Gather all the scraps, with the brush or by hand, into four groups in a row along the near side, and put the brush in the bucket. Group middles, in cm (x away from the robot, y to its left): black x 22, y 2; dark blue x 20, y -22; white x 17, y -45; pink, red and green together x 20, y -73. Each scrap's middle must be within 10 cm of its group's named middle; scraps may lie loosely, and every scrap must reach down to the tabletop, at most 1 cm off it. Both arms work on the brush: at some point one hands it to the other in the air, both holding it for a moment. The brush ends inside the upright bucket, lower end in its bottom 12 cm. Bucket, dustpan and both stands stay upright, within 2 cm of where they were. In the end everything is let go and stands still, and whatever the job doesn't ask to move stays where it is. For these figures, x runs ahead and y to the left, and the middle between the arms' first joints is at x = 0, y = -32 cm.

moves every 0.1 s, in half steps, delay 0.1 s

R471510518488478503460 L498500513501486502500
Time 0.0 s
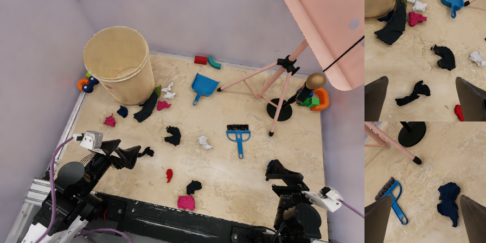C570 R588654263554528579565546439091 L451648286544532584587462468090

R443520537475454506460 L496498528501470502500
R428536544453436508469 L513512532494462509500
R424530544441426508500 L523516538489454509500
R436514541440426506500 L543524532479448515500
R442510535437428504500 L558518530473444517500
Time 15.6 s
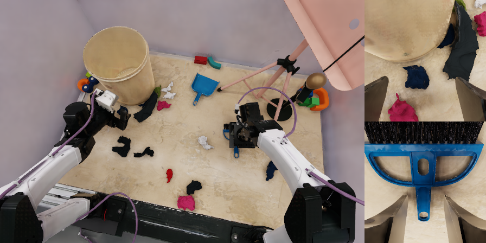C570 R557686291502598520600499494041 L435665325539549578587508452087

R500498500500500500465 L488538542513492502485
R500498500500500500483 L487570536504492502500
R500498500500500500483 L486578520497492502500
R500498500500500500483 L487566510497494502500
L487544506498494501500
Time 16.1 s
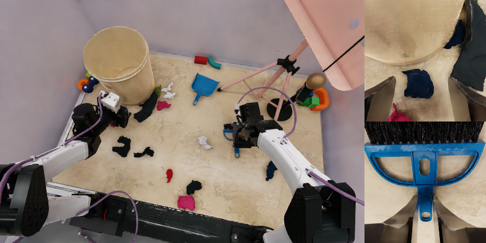C570 R557686292502598520600499494018 L434675329537548579588509453070

L488536503497494502500
L489524502497494502500
L490518504
L492516502
L492516502
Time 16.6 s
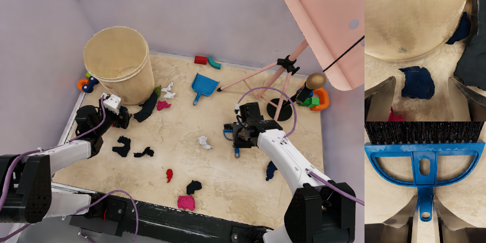C570 R557686292502598520600499494018 L434678329537548580588510454070

L493518500
L493518500
L493514500
L496508500
hold
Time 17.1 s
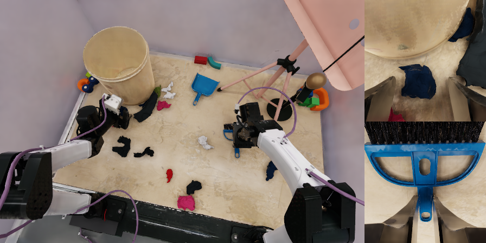C570 R557686291502598520600499494018 L433680329535550579589510455070

hold
hold
hold
hold
R502482487495500499490 L500498500502502499460
R502464473489500497490 L500498500502502499460
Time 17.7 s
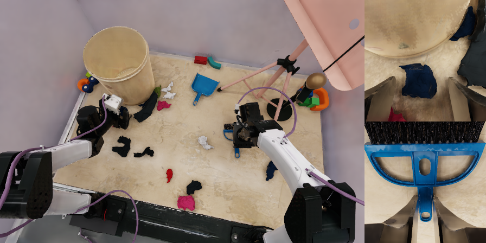C570 R557686291502598520600499494018 L433681329535550579589510455063

R499424463484502500490 L501498502502502499460
R494388464482504502490 L504500500499502498461
R453360484481518523490 L504500500499502498461
R414350497479530546490 L504500500499502498461
R368368510470540565490 L506494487492502498490
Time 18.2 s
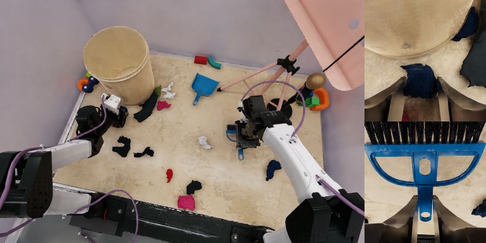C570 R554667290499599511599503489018 L432681329534550580589510456040

R338394515459544579490 L506490475483500499490
R324426526449544585490 L510464470484498500490
R322438531448542588490 L514436473486498499490
R332430528446544587490 L524410478496492500490
R338418522444546588490 L536398478503490501490
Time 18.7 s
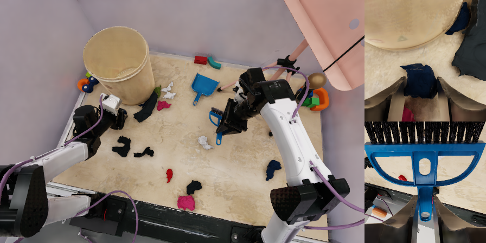C570 R530653298462592501586536464018 L433676326534554577589507455040

R338410534448544588490 L564426447504488502490
R334410547455542588490 L580456420501488502490
R343422549464532576490 L596486397498494501490
R354432545474526565490 L598514381494498501490
R387452527483514548490 L598520381494506501490
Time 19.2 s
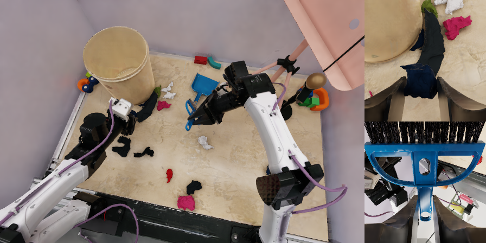C570 R503641304427568496553553434018 L452662314539548579587510451040

R417468513489506535490 L603514385497514502490
R452482506491500524490 L601510393500520500490
R474484507495498519490 L602510398502524499490
R484488505498498515490 L585520420504520495490
R486490504499496514490 L574522441508516490490
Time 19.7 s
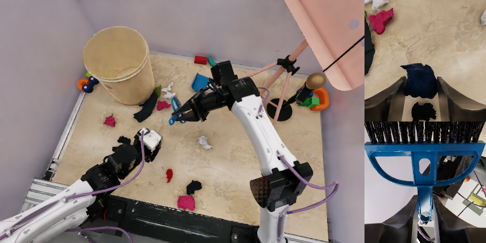C570 R492637306419559496543554427018 L477664289556549567573510432040

R487490506501496513490 L546532467506506491490
R486492504501496513490 L531534481505500492490
R489494505501496513490 L516528492505496492490
R490496504501496509490 L510530496504494495490
R494500501 L500528496502494499490
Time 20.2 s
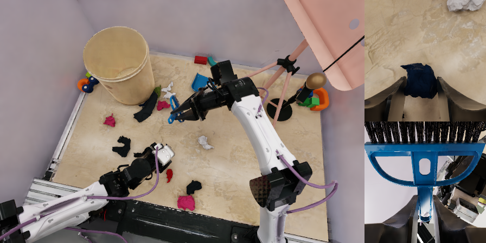C570 R491636307416555496540556428018 L484675281562550561566509426040

L495526496501494502490
R497494499 L495510499503494501490
R499490498 L497502502503494498490
R499490498 L498496501503494498490
R501496497 L497496502503494498490
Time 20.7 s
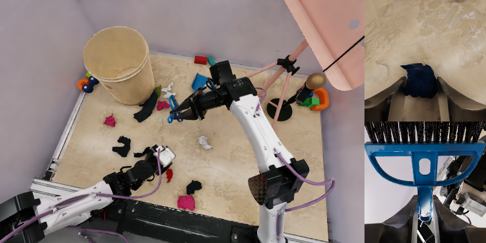C570 R490637307416554495540556428018 L484678280561551561566510426040

R501498497 L496498500502494499490
L496500500502494499490
R502500496 L496500500
R502500496
hold
